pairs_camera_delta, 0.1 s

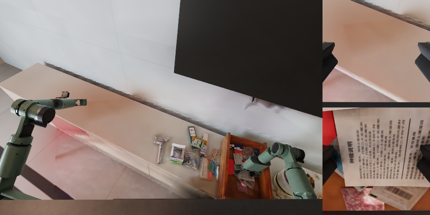R 502 402 940, -6 66 75, 98 17 -7, 75. L -450 -31 825, 1 -9 100, 100 -1 -1, 75. Base. Camera 1000, 1 -66 -75

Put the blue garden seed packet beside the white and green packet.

R: position x=+0 y=+1 z=+2 | L: position x=+0 y=+0 z=+0 rotation rx=+0.0 ry=+0.0 rz=+0.0 | base forward=+0 left=+0 turn_left=+0.0
